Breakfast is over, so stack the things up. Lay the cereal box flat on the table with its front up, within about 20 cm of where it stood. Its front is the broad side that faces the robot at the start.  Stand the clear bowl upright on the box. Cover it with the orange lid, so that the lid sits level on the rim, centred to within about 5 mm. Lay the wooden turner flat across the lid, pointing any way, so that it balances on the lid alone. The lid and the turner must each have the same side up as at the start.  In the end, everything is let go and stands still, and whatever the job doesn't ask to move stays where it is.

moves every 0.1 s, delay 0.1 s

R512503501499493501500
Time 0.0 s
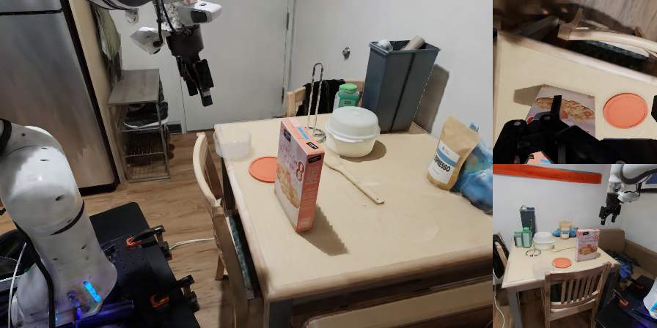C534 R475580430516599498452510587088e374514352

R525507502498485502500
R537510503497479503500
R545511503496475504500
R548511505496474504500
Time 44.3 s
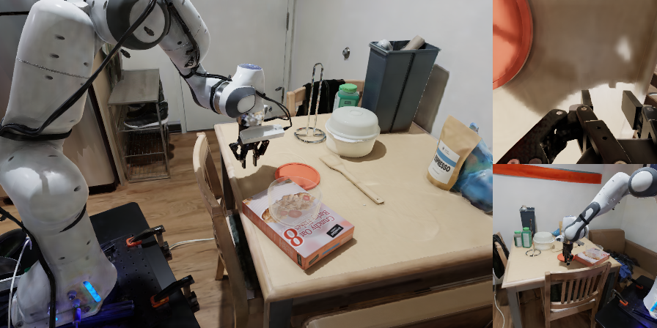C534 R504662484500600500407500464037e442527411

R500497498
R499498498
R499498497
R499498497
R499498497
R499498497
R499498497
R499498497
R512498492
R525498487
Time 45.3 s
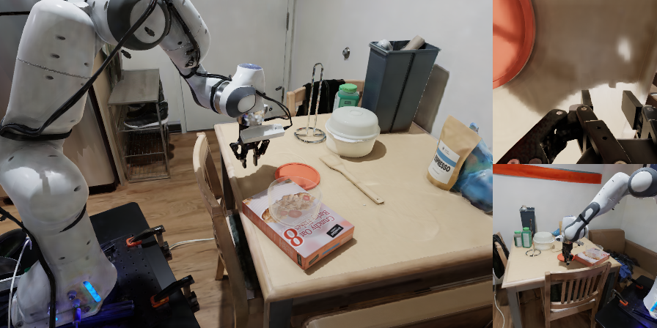C534 R505662484501600500407501464037e443527411

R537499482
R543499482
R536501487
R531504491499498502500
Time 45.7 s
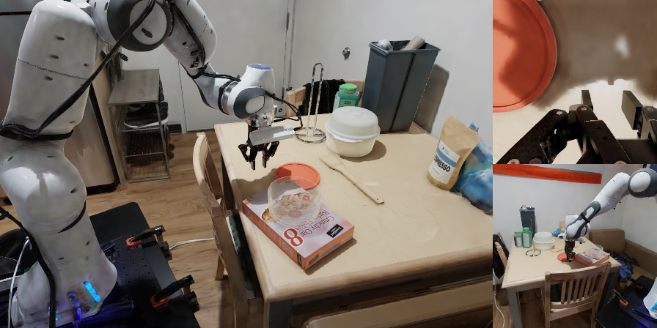C534 R514660479502600501406502465037e445527409

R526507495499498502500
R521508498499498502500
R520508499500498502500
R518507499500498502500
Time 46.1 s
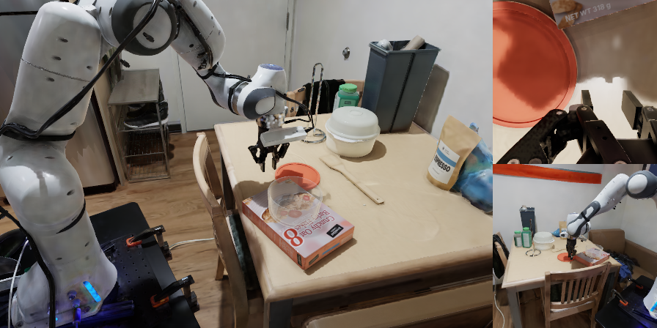C534 R521660475502600500406502466037e448528408

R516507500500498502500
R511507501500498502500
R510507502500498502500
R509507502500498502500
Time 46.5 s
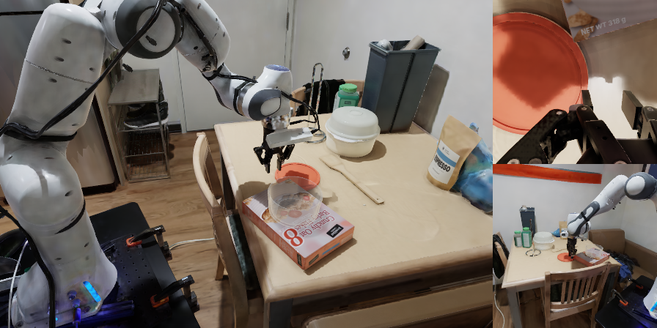C534 R525660474502600500406502465037e449529408

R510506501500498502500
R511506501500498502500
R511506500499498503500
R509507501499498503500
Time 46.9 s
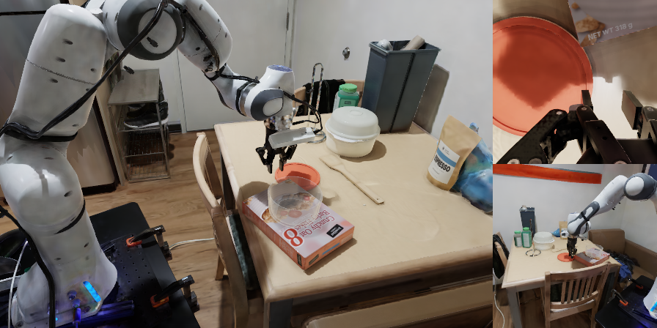C534 R527660473502600500406502465037e450530408

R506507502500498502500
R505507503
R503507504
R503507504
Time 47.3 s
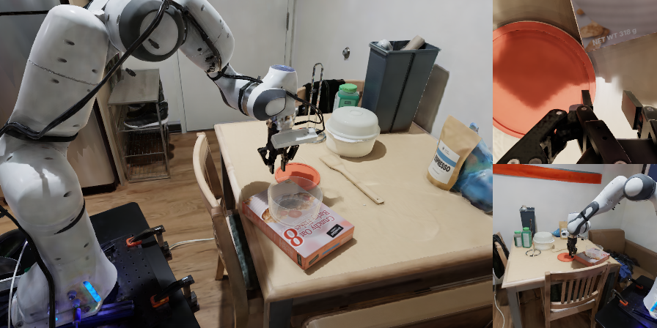C534 R528660473501600500406501465037e451531408

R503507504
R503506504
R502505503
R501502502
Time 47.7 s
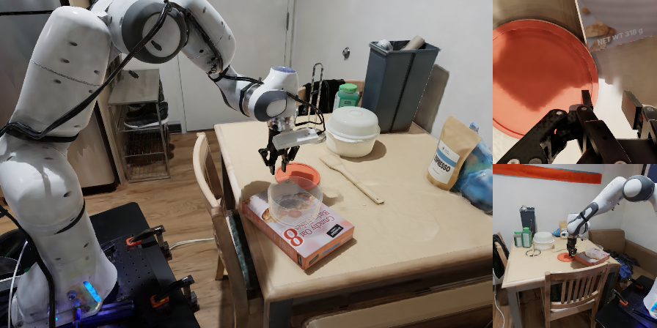C534 R529661473501600500407501464037e451531409

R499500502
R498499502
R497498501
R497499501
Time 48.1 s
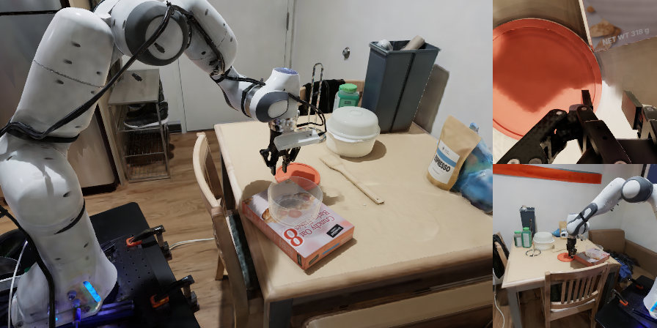C534 R529662474500600500407500464037e452532409

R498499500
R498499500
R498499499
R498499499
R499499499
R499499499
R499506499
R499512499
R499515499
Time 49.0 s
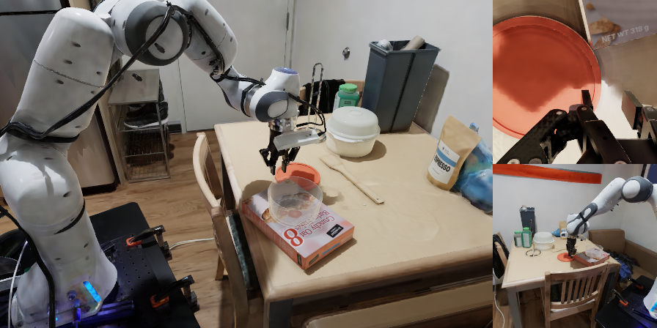C534 R529662474500600500407500464037e452533409

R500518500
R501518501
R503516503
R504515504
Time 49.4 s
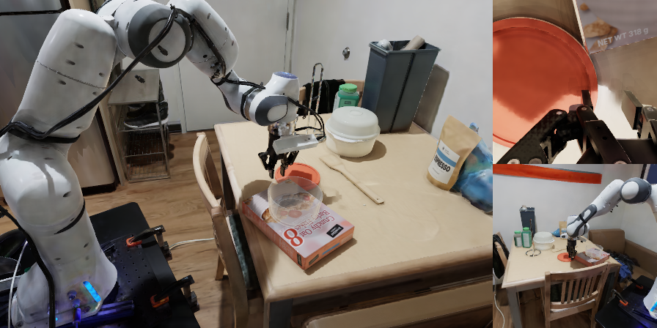C534 R527666473498600499407498464037e453534410

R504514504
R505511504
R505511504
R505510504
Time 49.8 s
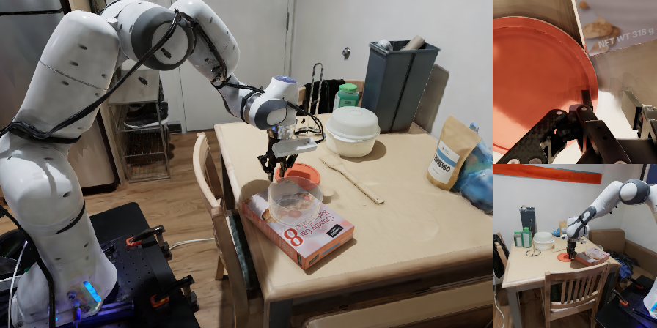C534 R527668473498600499407498463037e454535411

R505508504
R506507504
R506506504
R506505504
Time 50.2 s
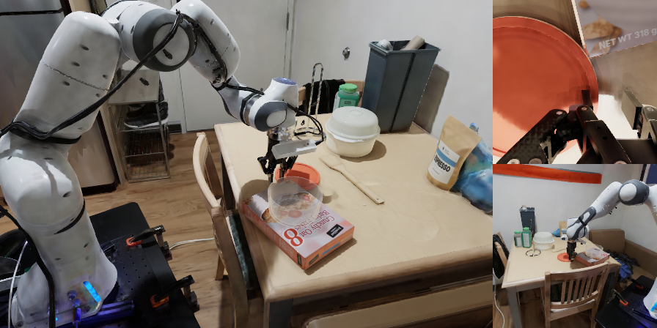C534 R527669473498600499407498463037e454536411

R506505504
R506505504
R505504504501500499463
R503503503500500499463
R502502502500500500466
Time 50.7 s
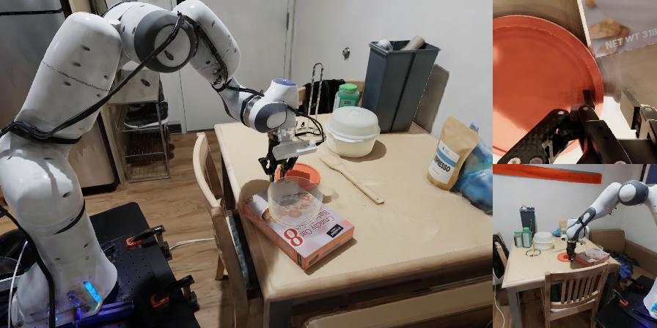C534 R528670474499600500407500464029e455536411

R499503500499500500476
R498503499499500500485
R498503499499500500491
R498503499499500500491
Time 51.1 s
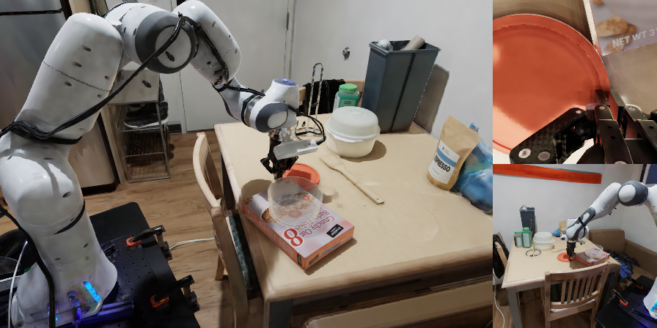C534 R529670474500600501407500464009e455536411

R498503499499500500491
R498503499
R498503499
R498503499
R498503499
R498503499
R498503499
R498503499
R498503499
R498503499
R498503499
R498503499
R498503499
R498503499
R498503499
R498503499
R498503499
R498503499
R499487501
R500470503
R502447505
R505425506
R504408497
R502425493
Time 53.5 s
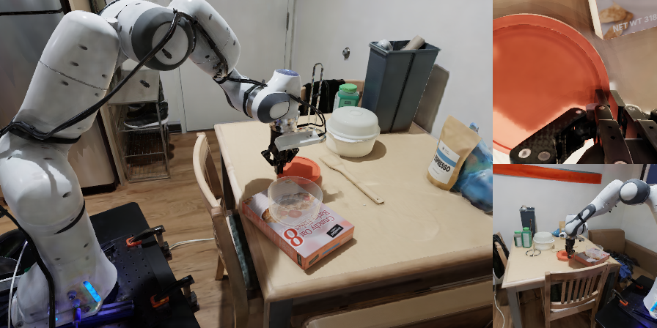C534 R530658478499600501407499463009e453533409

R499425484
R495442470499501498491
R491453459
R487460449
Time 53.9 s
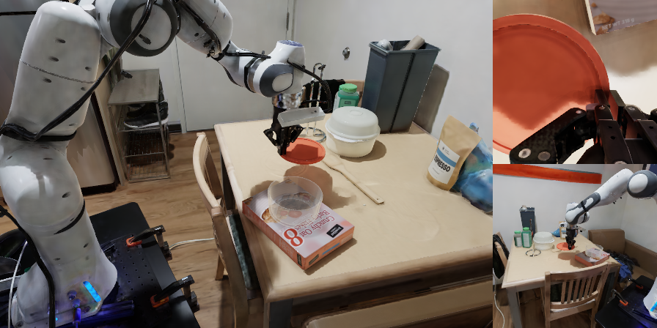C534 R531643475500600501407500464009e448526405

R486469455
R484476452500499499491
R483481450
R483485445501498497491
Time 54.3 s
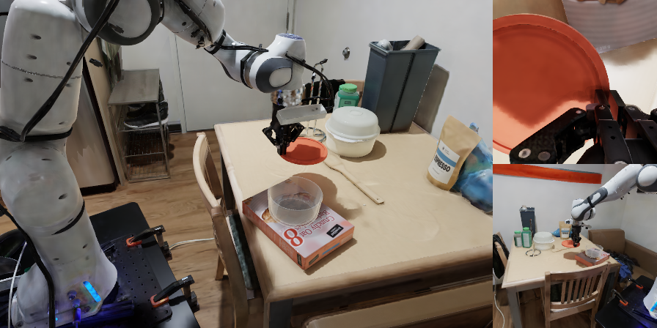C534 R529637465500600500406500465009e443520398

R486486453501498497491
R485486452502499496491
R484485451502499496491
R484485447502499496491
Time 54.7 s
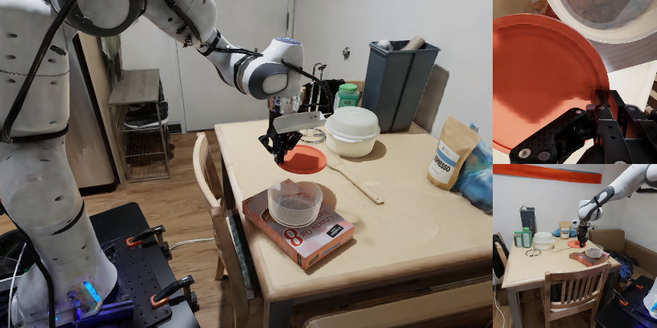C534 R526637452500600500406500465009e439516393

R486485454502499497491
R486485453502499497491
R485485453502499496491
R484486450502499496491
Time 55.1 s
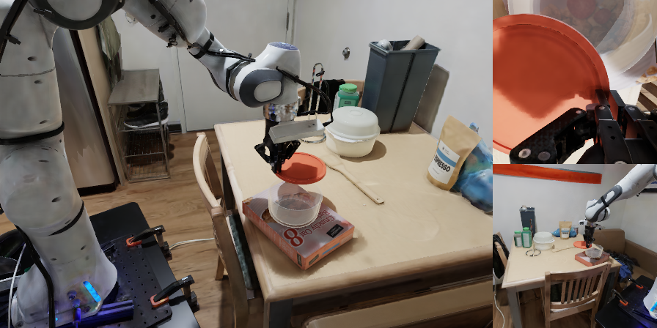C534 R523637440501600500406501465009e434512387

R484487449502499496491
R485487452502498496491
R487487460502498496491
R489488467502498496491
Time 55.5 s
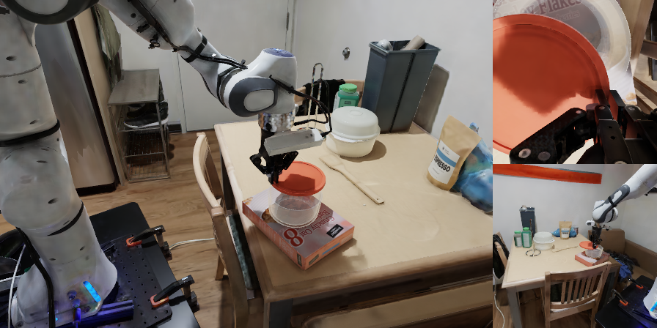C534 R520637426502600500406502465009e428509381

R491489473502499496491
R492489477502499497491
R494489482501499497491
R495490485501499497491
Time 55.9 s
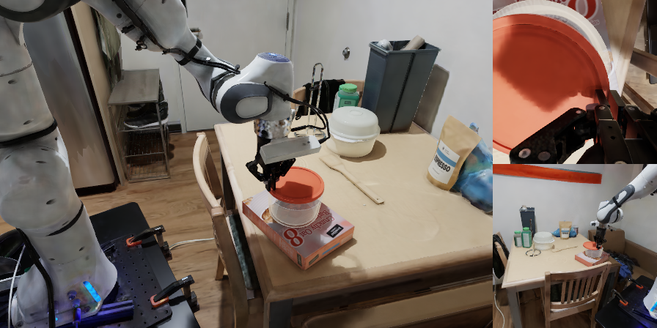C534 R518637421502600501406502465009e425508379

R496491486502499497491
R497492486502498497491
R498492486502499497491
R498493488502499497491
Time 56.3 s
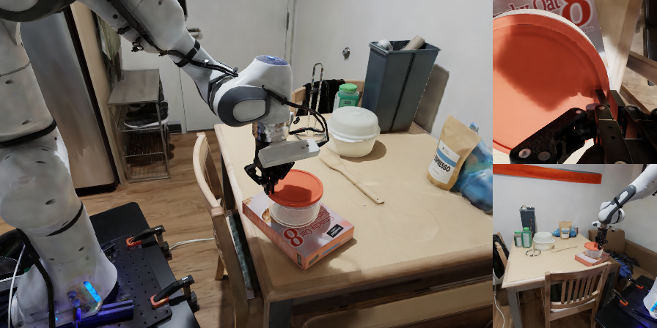C534 R517638418502600501407502464009e424508378

R498494489502499497491
R498493492502499497491
R498492493502499497491
R499490494502499497491
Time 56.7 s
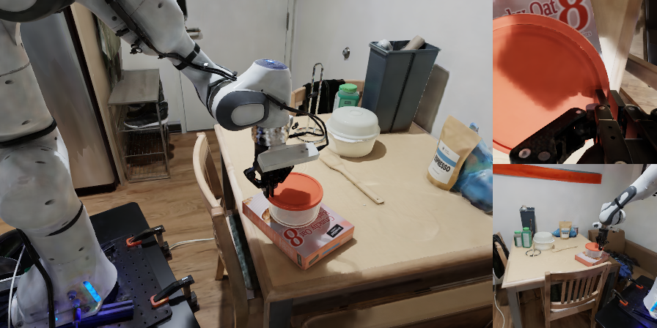C534 R516640417503600501407503464009e424508378

R499489494502499497491
R500489494502499497491
R500488494501499497491
R499489495
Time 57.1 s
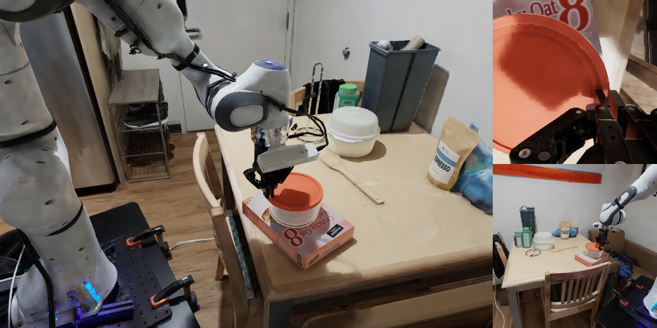C534 R517639417504600501407504464009e424508378

R498492497
R498495498
R499499499
hold
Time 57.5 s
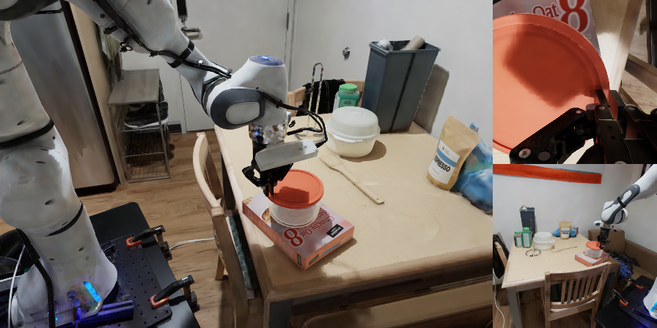C534 R516636415506600502407506464009e421507376

R501502500
R502502501
R502502501
R502502501
R502502501
R502502501
R502502501
R502502501
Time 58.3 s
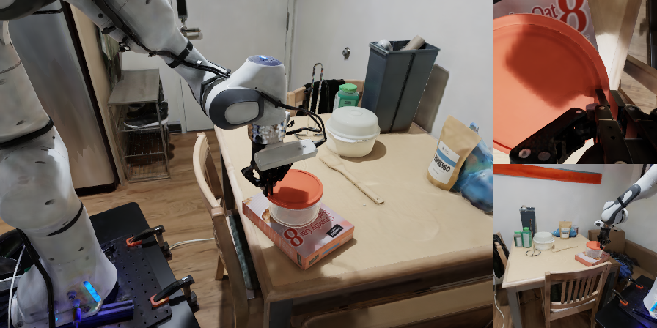C534 R516637415506600502407506463009e421507376

R502501501
R502500501
R502499501
R501499501
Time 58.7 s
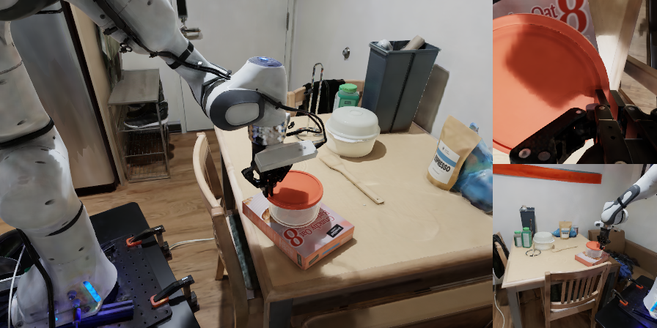C534 R516637415505600502407506463009e421507376

hold
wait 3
R500503501501501501491
R500507502502501502491
R500509502
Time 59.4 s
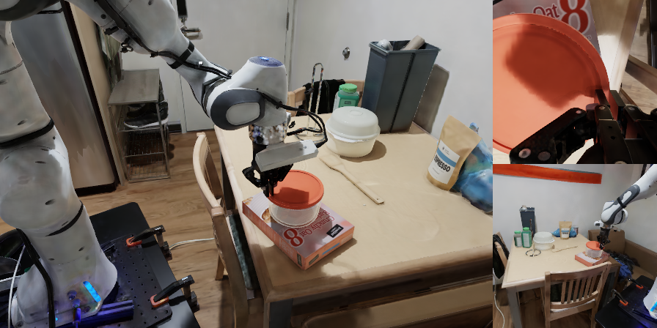C534 R516637415505600502407506463009e422507376

R500509503
R500507504
R501505505
R502503506
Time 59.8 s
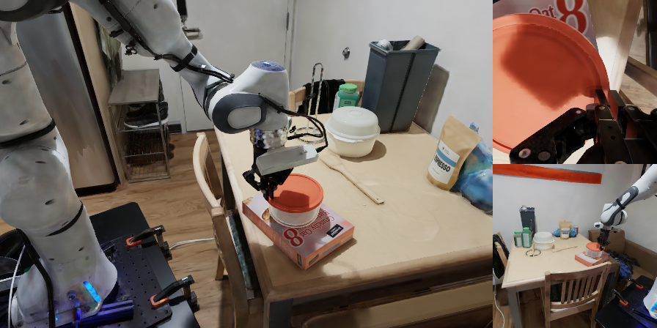C534 R516640415504600501407504464009e423508377

R504502506
R505501506
R505501506
R505501506
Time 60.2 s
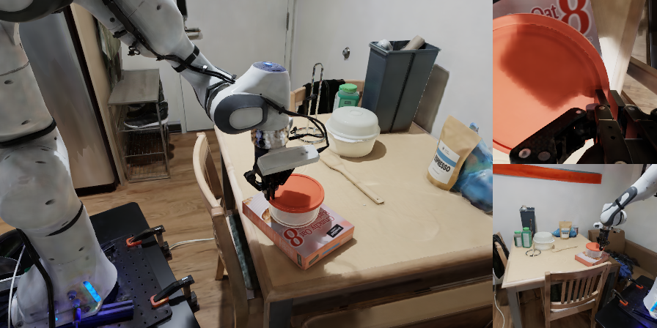C534 R518640415504600501407505464009e424508378

R504501505
R503501505502500502491
R503501504502500503491
R502501504502500503491
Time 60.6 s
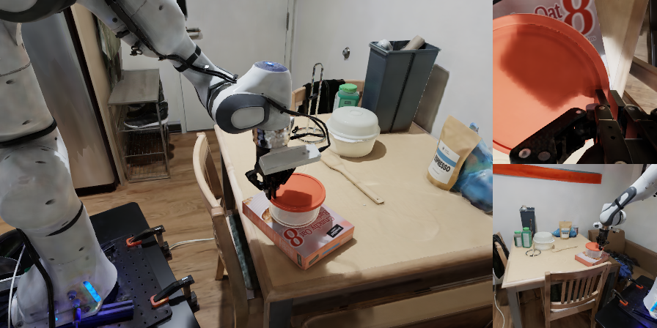C534 R518640416504600502407505464009e425508378

R502501503501500503491
R502501503501500503491
R502501503501500503491
R502501502
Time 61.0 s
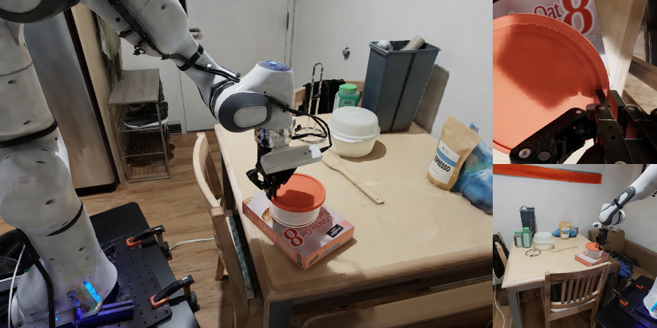C534 R518640417502600501406502465009e426509379

R501501501
R501500500501499501526
R500498500501499500526
R500496500500499500525
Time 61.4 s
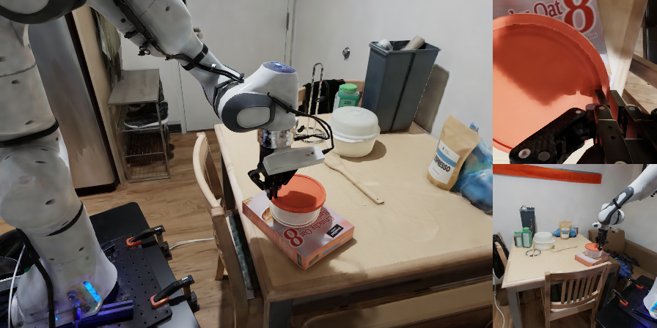C534 R519641417501600502407501464014e427509379

R498495499500500500516
R496494498500500500507
R495493498
R494494498
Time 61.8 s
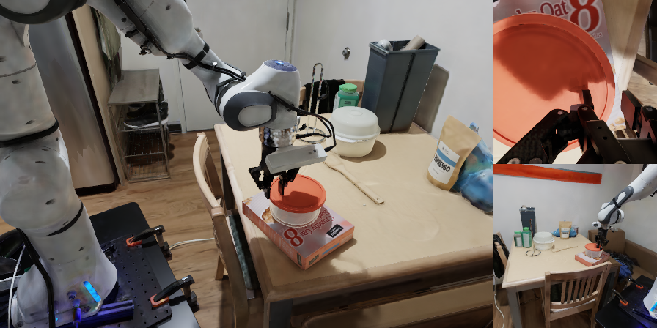C534 R520639418501600503407502464035e428509379

R493494497
R493495497
R493495497
R493495497
R492496497
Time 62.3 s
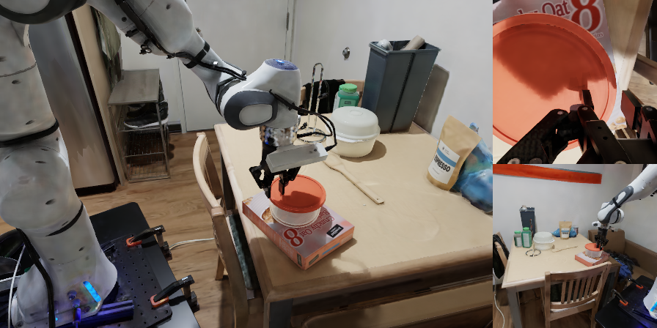C534 R521639418501600503407502464035e427509379

R493496497
R494497497
R495499498
R496501498
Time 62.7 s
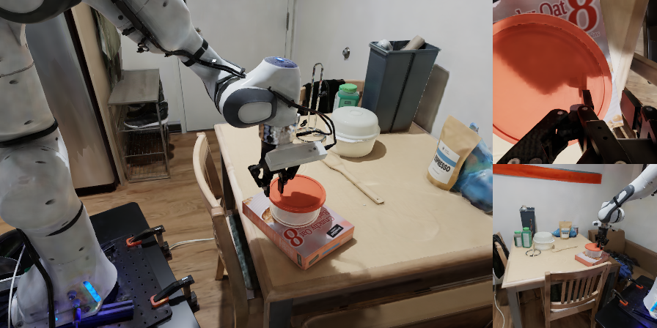C534 R520638417501600503407502464035e426509379

R497501499
hold
hold
R502501501
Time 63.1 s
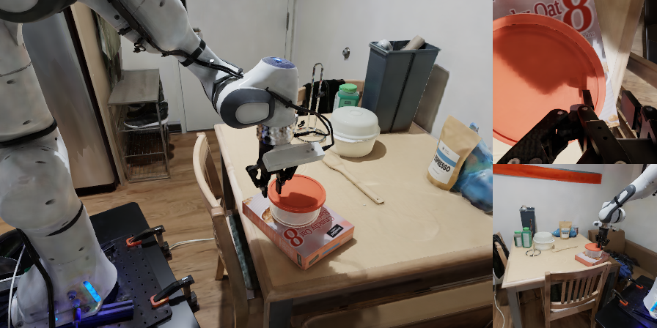C534 R518638417500600503407501464035e425508378

R502501501
R502501501
R502501500
R502501500
R502501500
R502501500
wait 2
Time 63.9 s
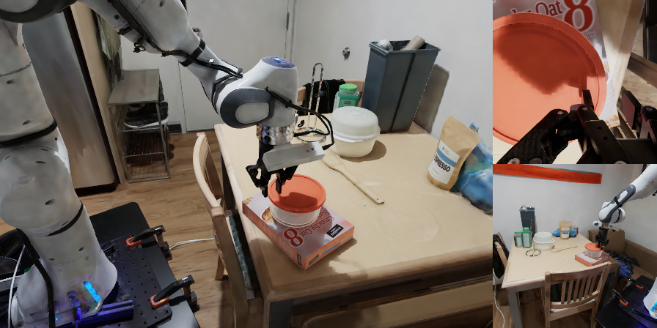C534 R519638417501600503407502464035e425508378

hold
R507490505498500501500
R513479510497500502500
R524478520497500502500
R532482528
R538491533
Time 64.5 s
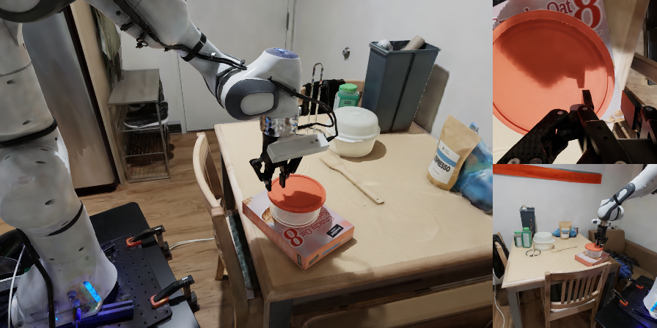C534 R523632420502600502407503463035e427509379

R531500527498500503500
R533505528498500503500
R534506530499500503500
R538504534499500503500
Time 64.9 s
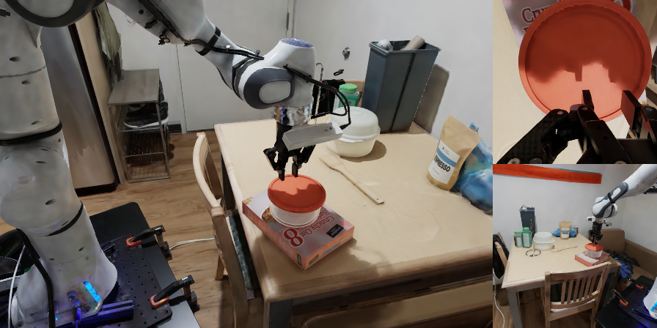C534 R531631427502600501407503462035e433511383

R532502530499500503500
R533502532500500501465
R534503533501500500465
R537503536502500498468
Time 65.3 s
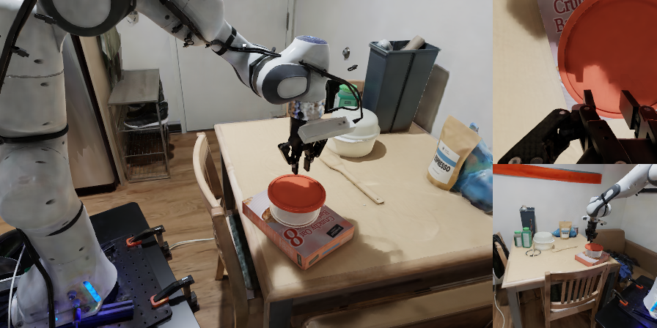C534 R541631434504600501408504461028e440515388

R531503531501501499477
R533503532502501498486
R535504534502500496500
R539503537503500495500
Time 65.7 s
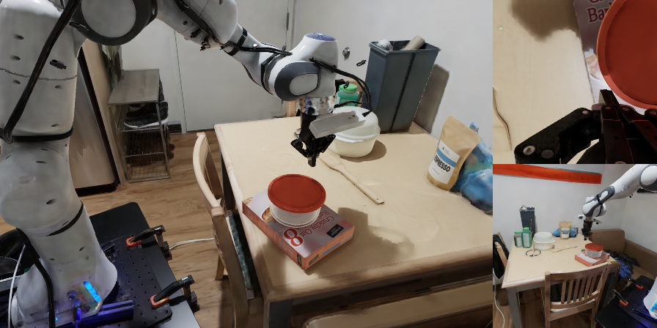C534 R550631442507600503408508461000e446519391

R532504532502500496500
R534505533502500496500
R536505534502500495500
R541505537502500494500
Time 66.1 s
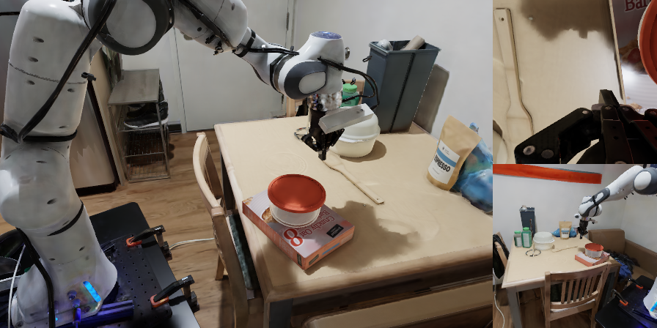C534 R558631450513599506409514461000e451524395

R534505532502500496500
R535507533502500496500
R537508534502500495500
R541508537502500494500
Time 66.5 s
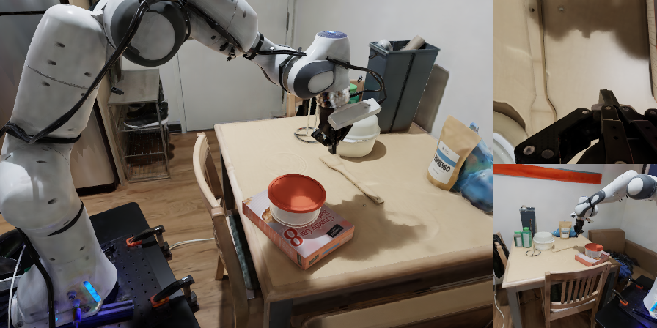C534 R569631459519598509410521461000e457531399

R534508532501500495500
R535511533501499495500
R537513535502499494500
R540515538502499494500
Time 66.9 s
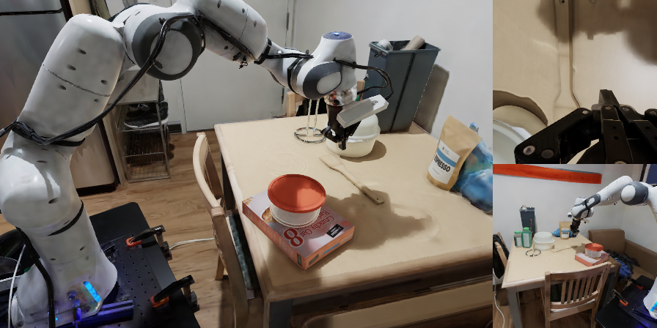C534 R578632466524596512412527461000e462538403

R533514532502500495500
R533520533502500495500
R534523534502499494500
R537527537502499493500
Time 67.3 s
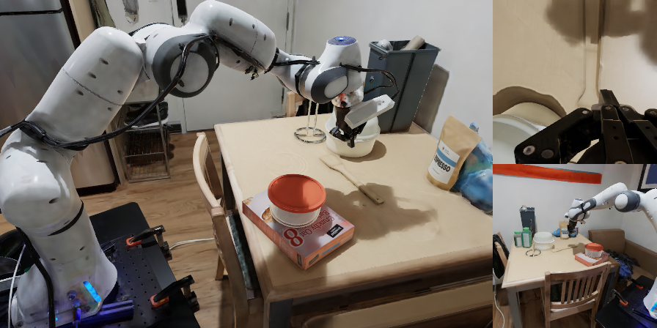C534 R586634473528595514413532462000e467547406

R530524532501499494500
R528531530502499494500
R526535529502499494500
R522535526502499494500
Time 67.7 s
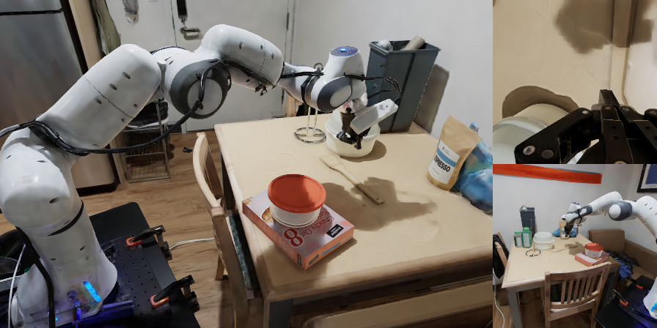C534 R594641479534593516416537462000e471559409

R518536523502499494500
R513535520502499495500
R508529517501499496500
R504525515501499497500
